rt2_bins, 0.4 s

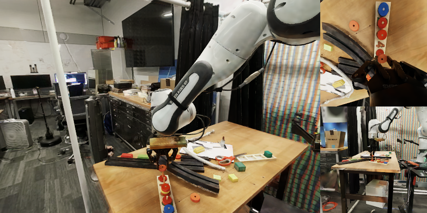R 559 30 79, 0 -1 -100, 61 79 0, 36. Camera 130 459 508, 69 -68 -24, -70 -71 -2

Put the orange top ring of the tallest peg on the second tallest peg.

0 109 144 127 129 125 127 254
